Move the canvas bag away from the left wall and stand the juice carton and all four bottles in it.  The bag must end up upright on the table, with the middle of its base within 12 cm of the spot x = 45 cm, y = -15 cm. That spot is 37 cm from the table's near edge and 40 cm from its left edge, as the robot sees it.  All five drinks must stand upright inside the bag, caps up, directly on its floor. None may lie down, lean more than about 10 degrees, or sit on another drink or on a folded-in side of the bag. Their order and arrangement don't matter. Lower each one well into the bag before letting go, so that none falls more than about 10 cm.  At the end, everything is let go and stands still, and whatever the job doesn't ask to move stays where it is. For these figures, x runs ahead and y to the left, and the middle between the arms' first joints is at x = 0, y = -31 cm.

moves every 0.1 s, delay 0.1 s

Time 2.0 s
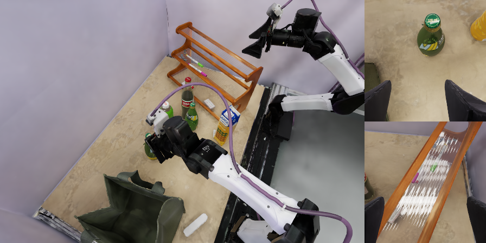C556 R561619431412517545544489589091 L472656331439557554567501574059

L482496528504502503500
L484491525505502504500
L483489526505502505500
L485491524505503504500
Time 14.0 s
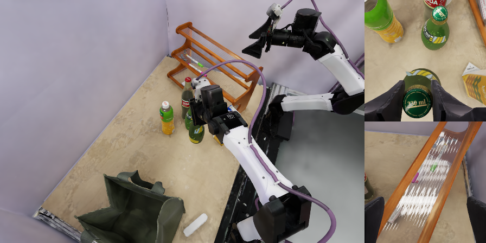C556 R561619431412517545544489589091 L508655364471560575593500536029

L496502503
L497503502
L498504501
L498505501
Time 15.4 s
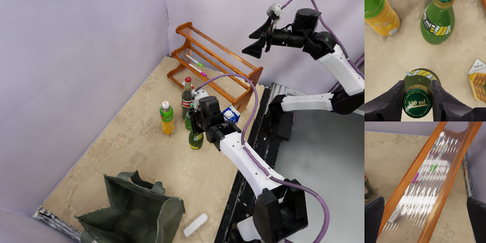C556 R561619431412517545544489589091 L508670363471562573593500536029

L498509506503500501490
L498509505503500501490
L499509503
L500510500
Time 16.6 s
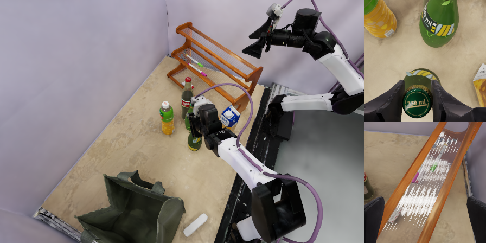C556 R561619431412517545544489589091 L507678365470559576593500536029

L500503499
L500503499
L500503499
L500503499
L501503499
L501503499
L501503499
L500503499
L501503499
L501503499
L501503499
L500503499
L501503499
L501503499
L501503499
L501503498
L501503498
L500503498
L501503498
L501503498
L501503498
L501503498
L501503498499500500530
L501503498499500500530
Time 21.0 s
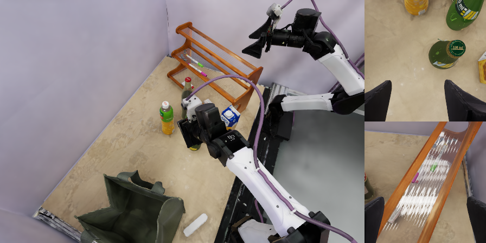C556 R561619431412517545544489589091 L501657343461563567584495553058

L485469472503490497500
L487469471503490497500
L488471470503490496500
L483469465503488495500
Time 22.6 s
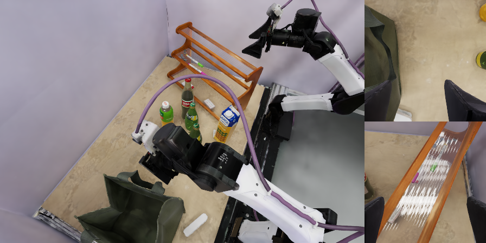C556 R561619431412517545544489589091 L477637306442570543550489586058

L486488474500495498500
L490492479500497498500
L493494483501498499500
L491493483501498499500
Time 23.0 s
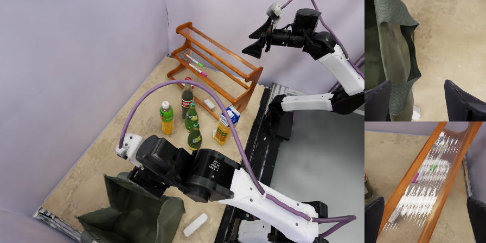C556 R561619431412517545544489589091 L471635296441572536542490590058

L492493485501498500500
L493492489
L495493492501500500500
L497492495
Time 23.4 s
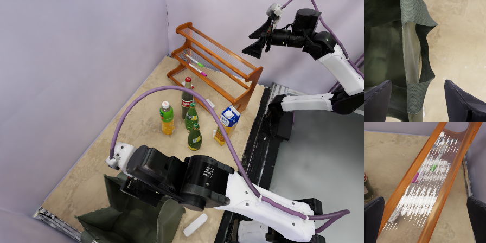C556 R561619431412517545544489589091 L469635291440573532537490592058

L497494496501500501500
L497496496501500501500
L496498495501499501500
L495499494501498500500
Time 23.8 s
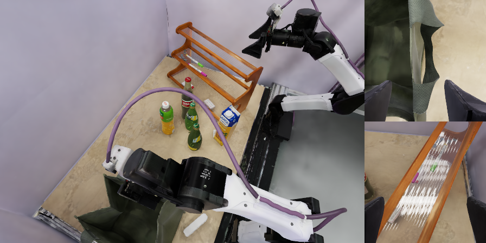C556 R561619431412517545544489589091 L468635289440574531536490593058

L496499495
L497499497
L497499499
L498499500
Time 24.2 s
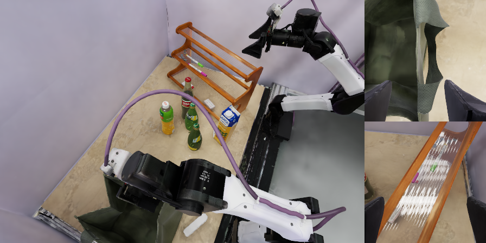C556 R561619431412517545544489589091 L467636288440574530534490593058

L498499500
L498498500
L499498500
L499498501
L500497502
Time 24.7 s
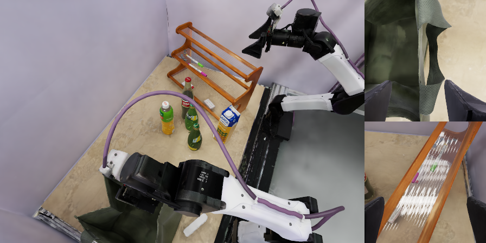C556 R561619431412517545544489589091 L467636287440574530533489594058

L500497502
L500497501
L500497501
L499497501
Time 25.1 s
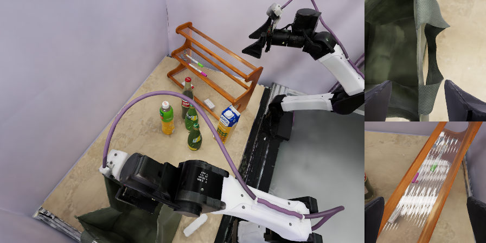C556 R561619431412517545544489589091 L467636288440574531534489593058

L499497500
L499498500
hold
hold
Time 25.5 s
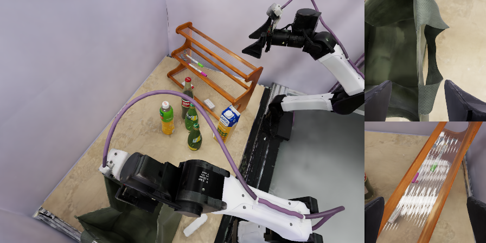C556 R561619431412517545544489589091 L467635288440573531534489593058

hold
L498503501500499500492
L495507502499499499492
L489517504499498497494
L484526506498498496500
L485525505498498496500
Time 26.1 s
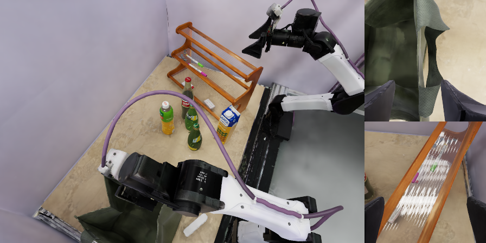C556 R561619431412517545544489589091 L465636288440574531534489593050

L488529505498497496500
L491526504498497497500
L493525503498497498500
L493522502498497498500
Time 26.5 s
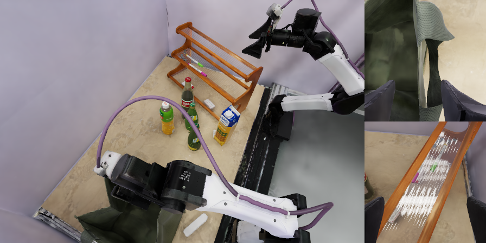C556 R561619431412517545544489589091 L462643290443576530534489593050

L494520502499497499500
L495516501499497499500
L496516501499497498500
L497515501499497499500
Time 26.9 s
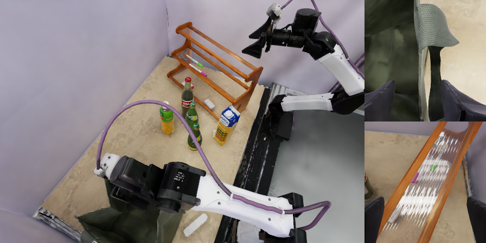C556 R561619431412517545544489589091 L460647290443577530534489593050

L497517501499497498500
L498520501499497498500
L499516501499497498500
L499513501499497498500
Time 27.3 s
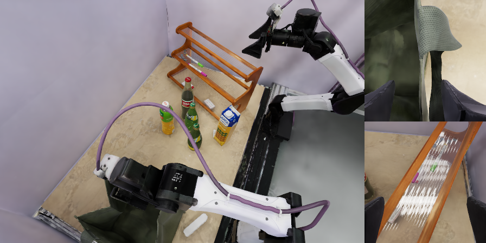C556 R561619431412517545544489589091 L460649290443577530534489593050

L500509500499497499500
L500509500
L501509500499498499500
L501509500499498498500
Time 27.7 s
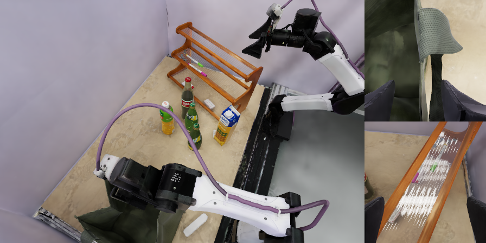C556 R561619431412517545544489589091 L459650291443577529534489594050

L502507500
L501503499
L501502499
hold
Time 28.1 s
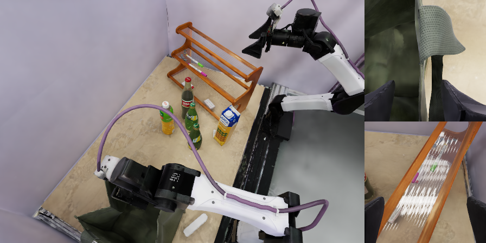C556 R561619431412517545544489589091 L459652291444578528532489594050

hold
hold
hold
L500499500500500500460
L500499500500500500460
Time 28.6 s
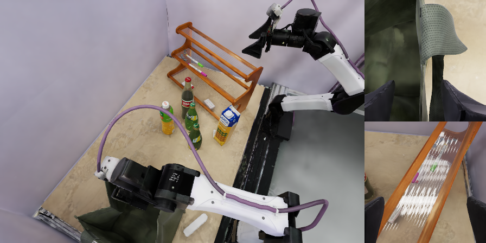C556 R561619431412517545544489589091 L459652290444578528532489594045

L500499500500500500461
L500499500500500500488
L500499500500500500495
hold
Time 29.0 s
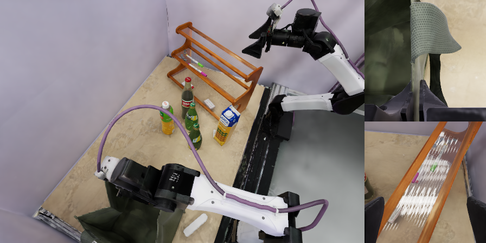C556 R561619431412517545544489589091 L459652291444578528532489594004

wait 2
L500496501
L501492503
L502482507
L502473511500501500496
L504467517500502500496
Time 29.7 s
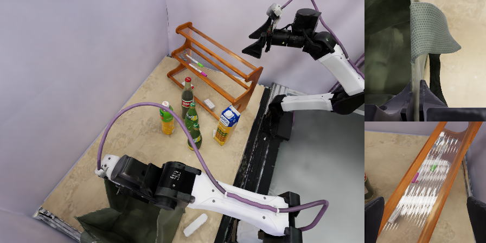C556 R561619431412517545544489589091 L460650291443578527532490594004

L506466521
L509474528500503499496
L511481531500503499496
L512491535499503499496
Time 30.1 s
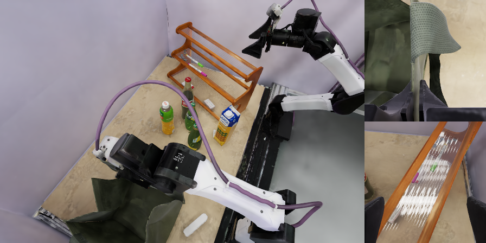C556 R561619431412517545544489589091 L461640300444577531536489593004

L512496538499503499496
L508496531
L505495532500501501496
L504494533500501502496
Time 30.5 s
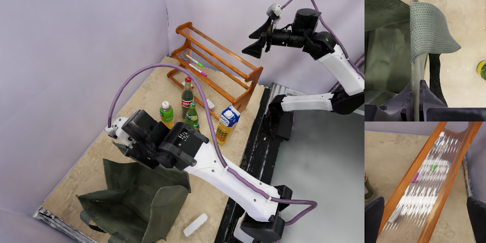C556 R561619431412517545544489589091 L466640313449579534542489590004

L503493529
L504496534500502503496
L505499535500502502496
L504506533500501503496
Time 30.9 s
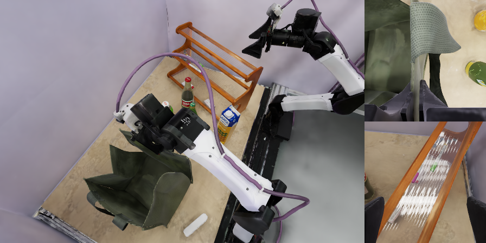C556 R561619431412517545544489589091 L468640324450579536546489588004

L502511529500501503496
L499509518
L495513513
L495513510501499503496
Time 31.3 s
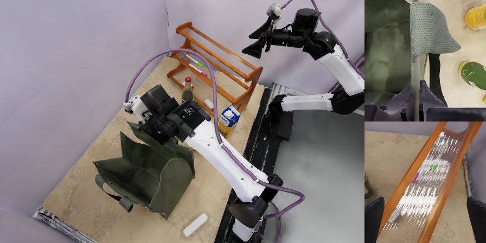C556 R561619431412517545544489589091 L471644332451579536549490587004

L495514510502499503496
L496509508502499503496
L497503506503499504496
L497497505503499504496
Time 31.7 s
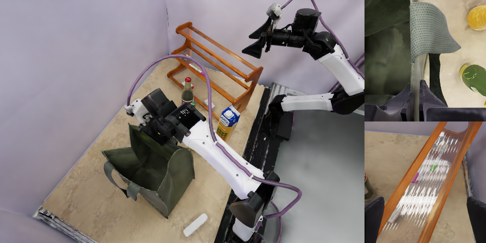C556 R561619431412517545544489589091 L470651334452581535548491587004

L498497505503500504496
L499498505503500504496
L499501505503500504496
L500502505503500503496
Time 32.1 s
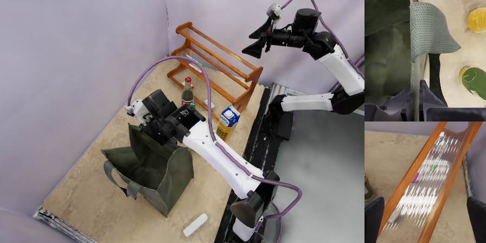C556 R561619431412517545544489589091 L470652335451580535548491587004

L500499505503500503496
L499497504503500503496
L499496504503500502496
L500495503502500502496
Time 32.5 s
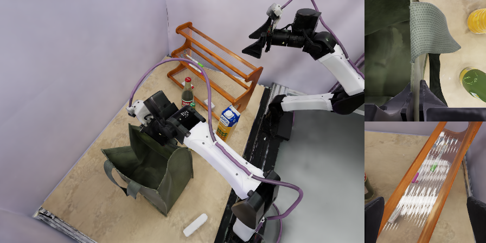C556 R561619431412517545544489589091 L470654336451580535548491587004

L500495502502501502496
L500495502502501502496
L500495502
L500496501
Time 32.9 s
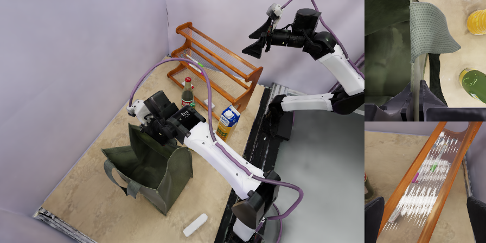C556 R561619431412517545544489589091 L470653336450579536548491587004

L501498501
hold
hold
hold
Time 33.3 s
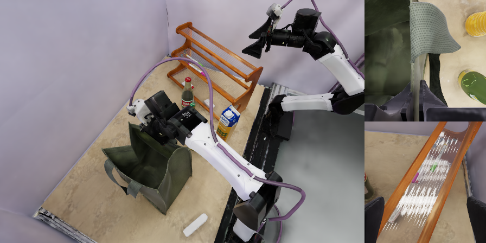C556 R561619431412517545544489589091 L470653336449578537548491587004

hold
L501500500500500500540
L500500500500500500540
L500500500500500500536
hold
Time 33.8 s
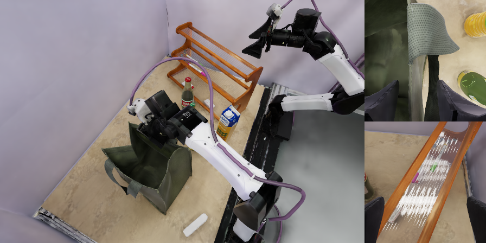C556 R561619431412517545544489589091 L470652337449577537549490587043

L501501498
L501501498
L501501498
hold
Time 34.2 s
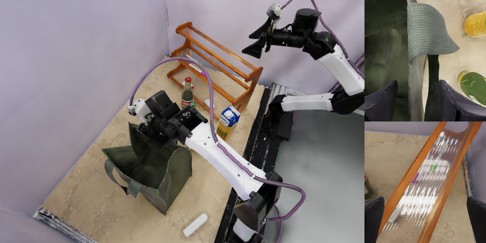C556 R561619431412517545544489589091 L470653337449577537549490587045

L501494498
L501489498
L503474497
L504459497
L506456499499502500500
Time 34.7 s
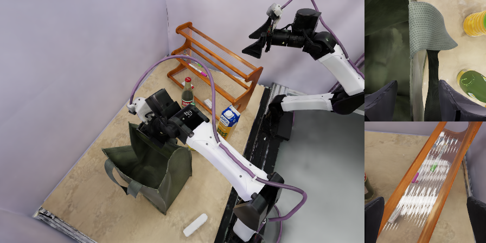C556 R561619431412517545544489589091 L471647336448576538549490587045

L508469500496503498500
L521489506492508497513
L531499513490513498513
L528506511491512499510
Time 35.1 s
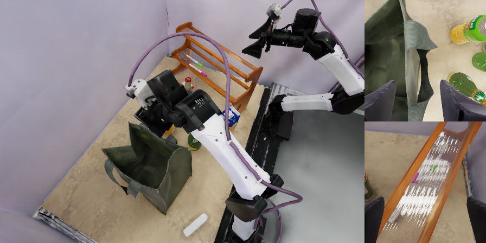C556 R561619431412517545544489589091 L473632338446572543552489584053

L528507514493513502500
L527507516495513504500
L529506517496513506500
L532505521499516509500
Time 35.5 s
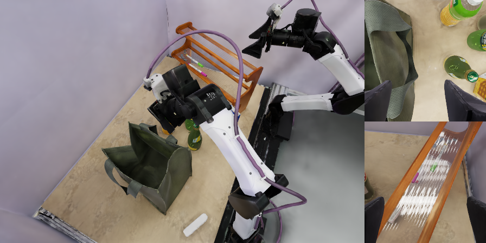C556 R561619431412517545544489589091 L484635343453575546564493577058

L529507522501516511500
L521508518502513511500
L517513518504512511500
L515519519506511510500
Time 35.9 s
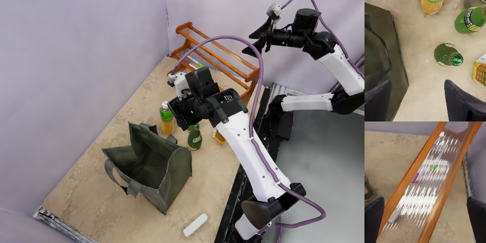C556 R561619431412517545544489589091 L496639348458574553577497564058

L515524518507511509500
L515524518508511508500
L513524519510512508500
L513524519510512507500
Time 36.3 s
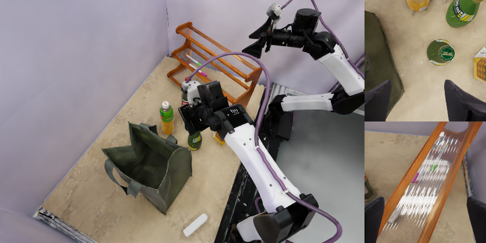C556 R561619431412517545544489589091 L504650349461571559583500555058

L509516518509510506500
L507511520509509506500
L505508520509508505500
L505511516508508504500
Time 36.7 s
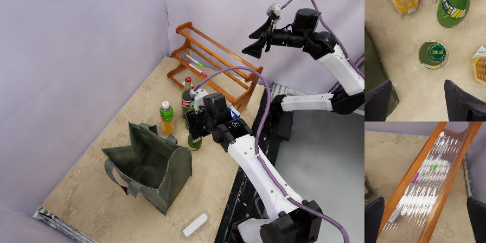C556 R561619431412517545544489589091 L507658351464566566588500548058

L505510514507508504500
L504507513506507503500
L503503513505506503500
L502502513505506503500
